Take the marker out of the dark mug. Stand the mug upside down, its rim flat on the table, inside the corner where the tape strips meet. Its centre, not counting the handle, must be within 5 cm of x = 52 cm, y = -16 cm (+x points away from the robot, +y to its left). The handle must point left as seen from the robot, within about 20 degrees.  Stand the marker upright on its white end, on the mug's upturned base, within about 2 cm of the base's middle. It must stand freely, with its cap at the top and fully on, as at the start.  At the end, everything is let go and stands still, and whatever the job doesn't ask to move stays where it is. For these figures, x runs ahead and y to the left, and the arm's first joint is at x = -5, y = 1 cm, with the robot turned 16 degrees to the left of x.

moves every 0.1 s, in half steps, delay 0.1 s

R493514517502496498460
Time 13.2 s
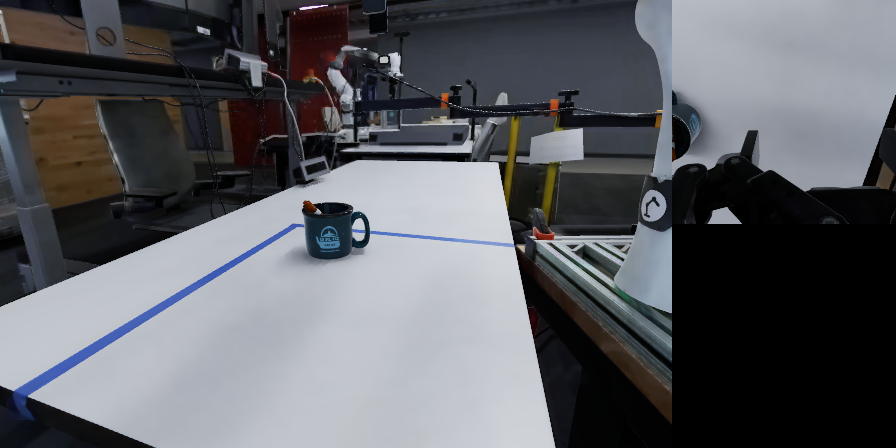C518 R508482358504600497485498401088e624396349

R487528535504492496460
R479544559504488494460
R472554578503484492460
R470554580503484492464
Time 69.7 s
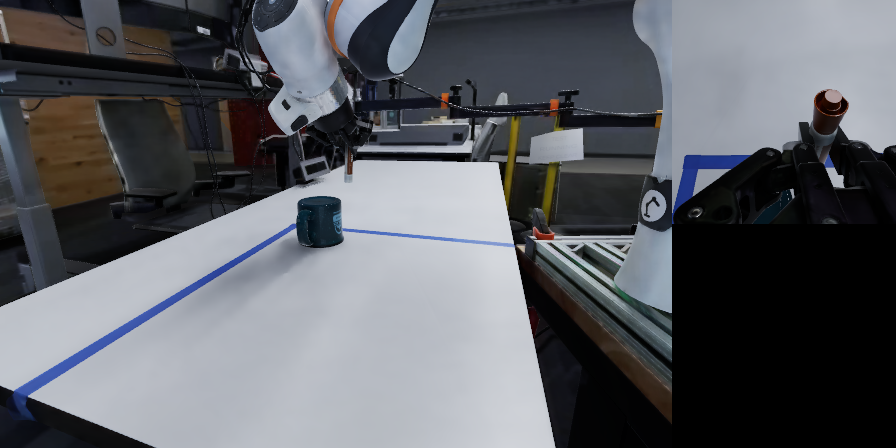C518 R499521442527559577594503465018e563401359

R429520505501502492490
R432520503501504492490
R444518502501504492490
R460530501501504490490
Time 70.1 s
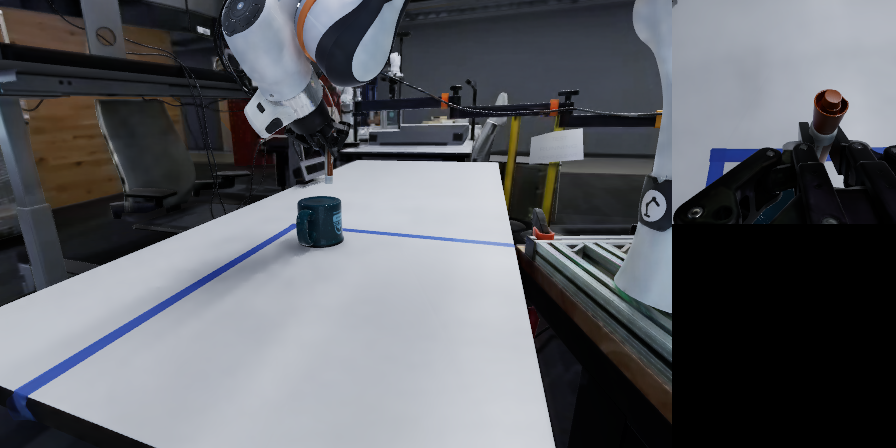C518 R489522443526558577594504465018e556405358

R474536498499502492490
R482542497499502492490
R486540495499502492490
R486538495498504494490
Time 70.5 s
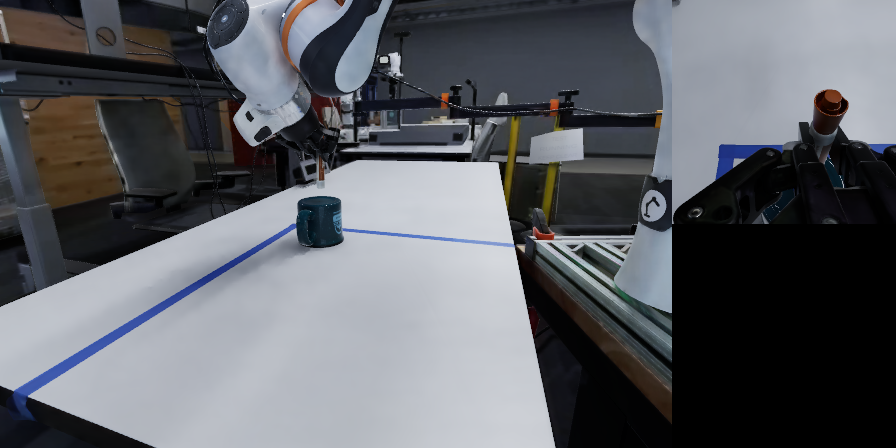C518 R487525443527557577594502465018e552408358

R488532495498504496490
R490530495
R492532493
R494536494
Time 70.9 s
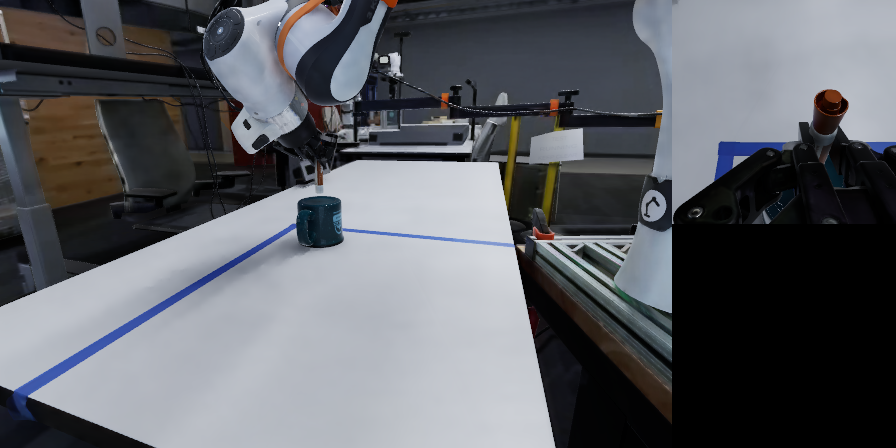C518 R486527444528557578594501465018e550410358

R494534494
R494530494
R494526494
R493522491
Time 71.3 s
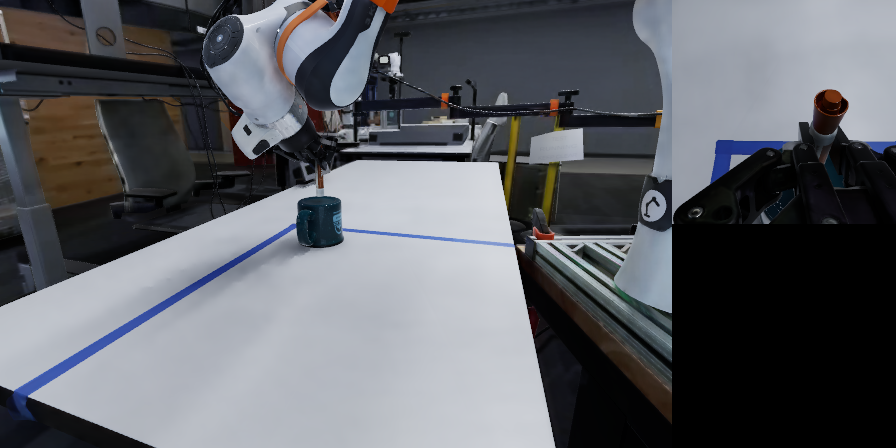C518 R486529444529556578594500465018e548411358

R495522492
R494518494
R496514498
R498508500
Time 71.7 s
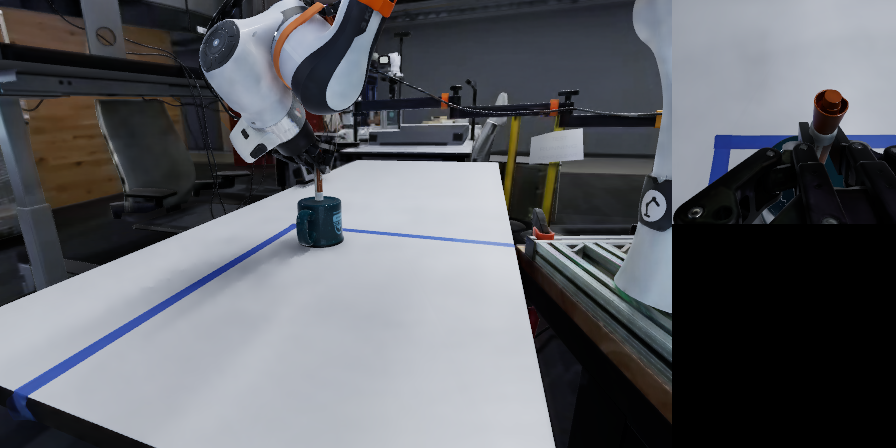C518 R485531443529557577593500464018e547412358

R500504500
R502504500
R502504498
R502504498
R502504498498500498540
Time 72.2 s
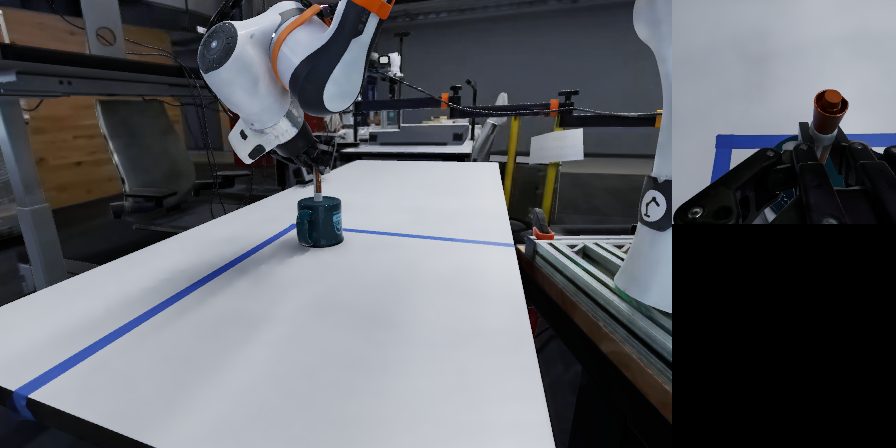C518 R485531443530557577593501464018e547412358

R502504498498500498540
R502504498498500498540
R500498502500498500533
R498492504500498500525
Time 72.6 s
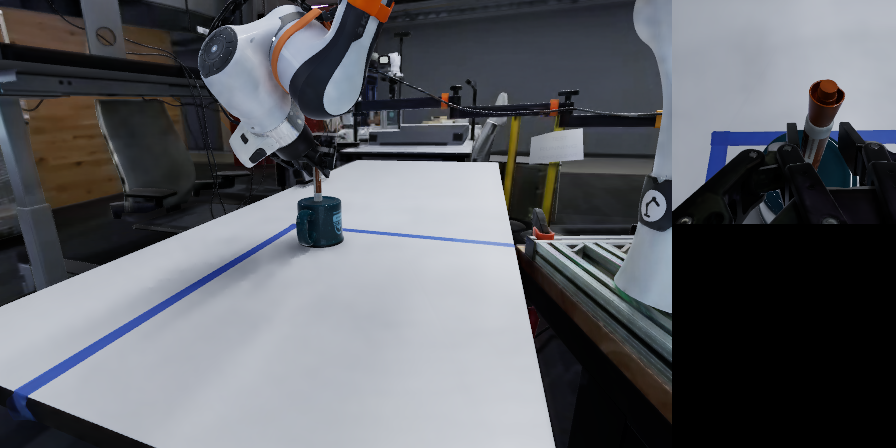C518 R486533442530557576593499463044e546413359

R496488504500498500516
R498490504500498500508
R500492502
R502492500
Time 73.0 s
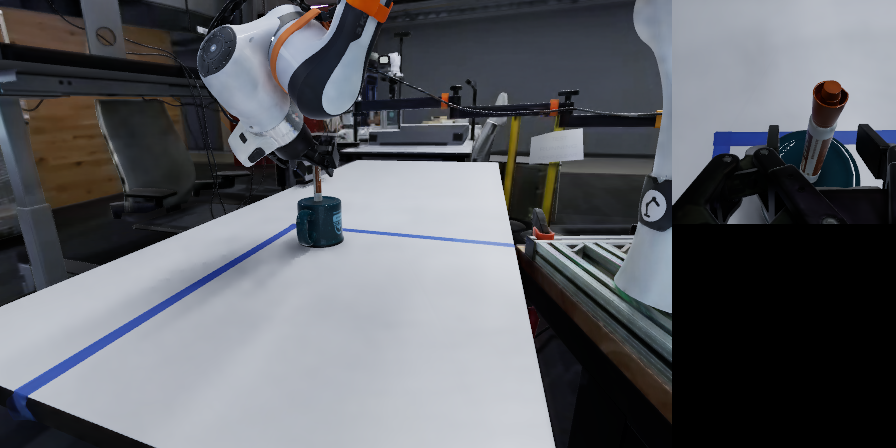C518 R485532443530557576593500463060e546413359

R502494500
R502494500
R502494500
R504494500
R504496500
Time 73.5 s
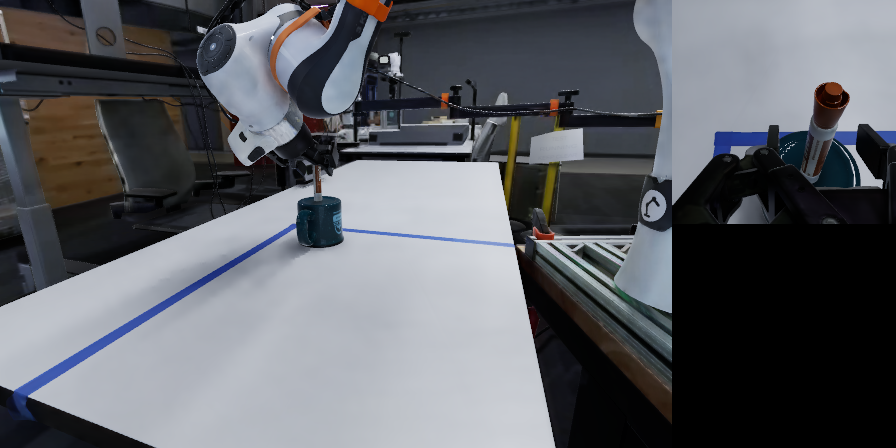C518 R485532443530558576593500464060e546413359

R504498500
R506500500
R499490484
R494478469
R484460445
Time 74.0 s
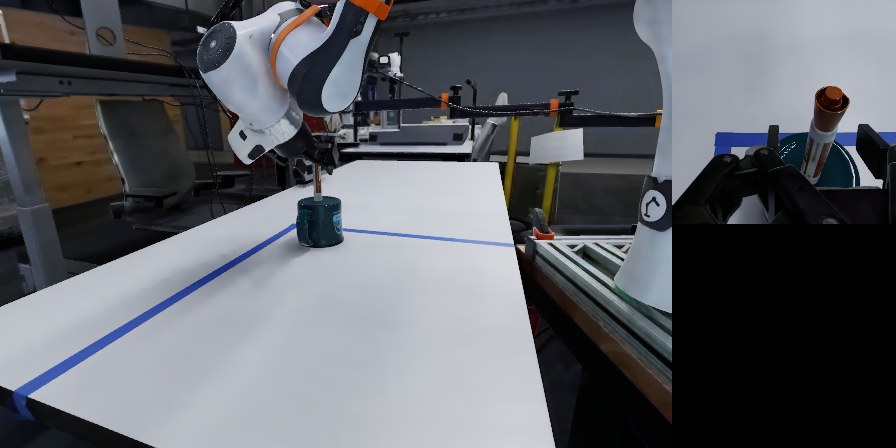C518 R484531443529558576593500464060e547412358

R478446424
R479442414
R483442412
R488454427
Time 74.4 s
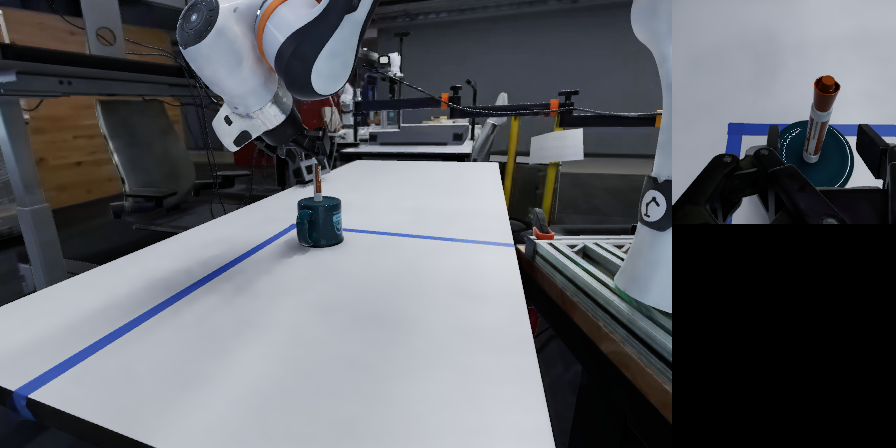C518 R480524434527557577594501466060e550409356

R493464441
R499480462500506498500
R504490478500506498500
R505498486500506498500
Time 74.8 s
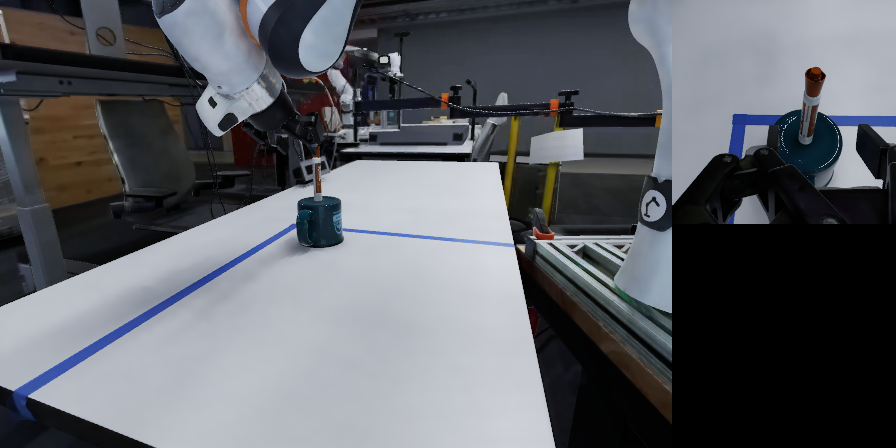C518 R478519427527557577594501466060e552407353

R505500488500506498500
R505500488500506498500
R505500488500506498500
R503500488
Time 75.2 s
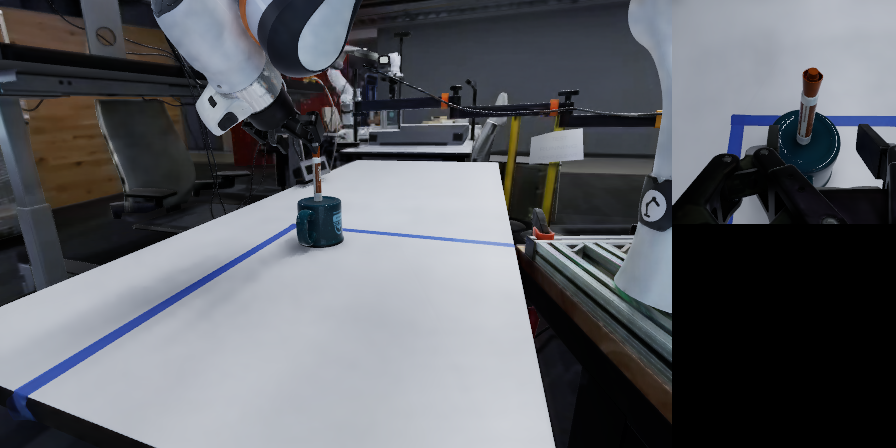C518 R479519427528557577594500465060e553407353

R499500492
R496498496
R494500500
R496500502
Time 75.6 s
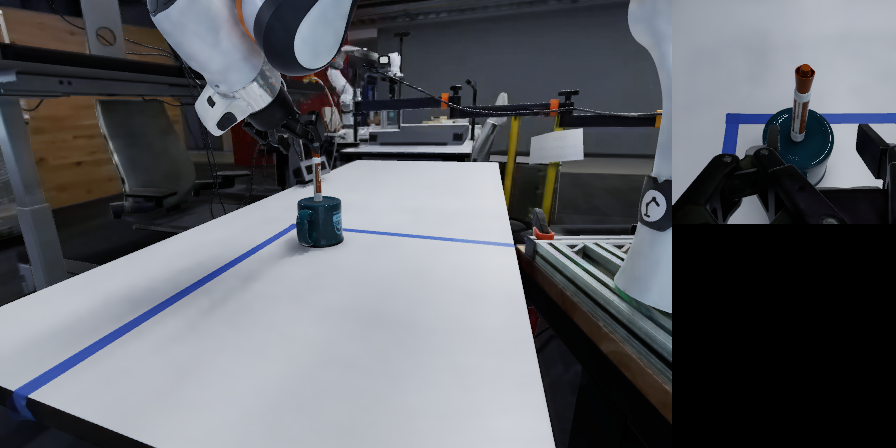C518 R479518425530557576593500464060e552407353

R496502502
R498504502
R498504502
R498504502
R498504502
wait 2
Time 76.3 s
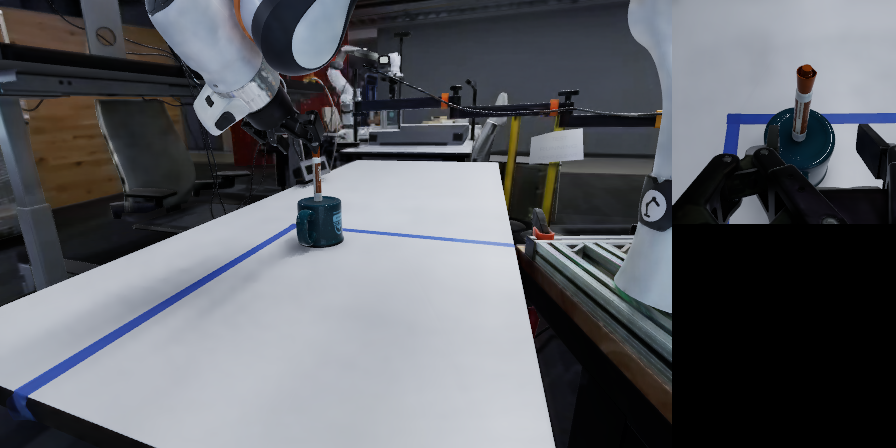C518 R479518426530557577593500464060e552407353

hold
hold
hold
hold
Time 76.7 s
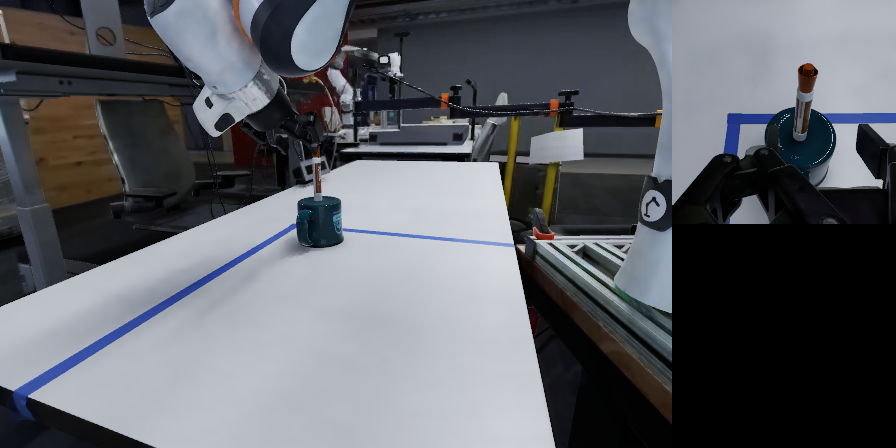C518 R478519426530557577593500464060e552408353

hold
hold
hold
hold
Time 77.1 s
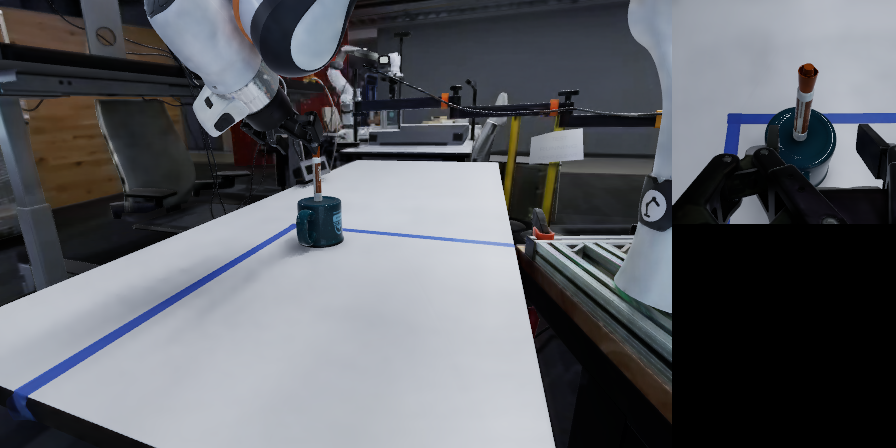C518 R478519426530557577593500464060e552408353

done
